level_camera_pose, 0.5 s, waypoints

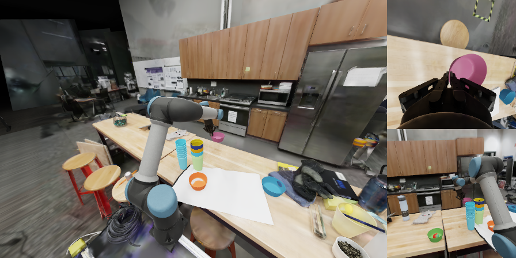R 135 545 983, 22 97 -12, 85 -25 -46, 4. Camera 678, -2 44 90, 100 5 0
R534636496522597488585475454004

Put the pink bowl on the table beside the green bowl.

R495641508524597493594475475000
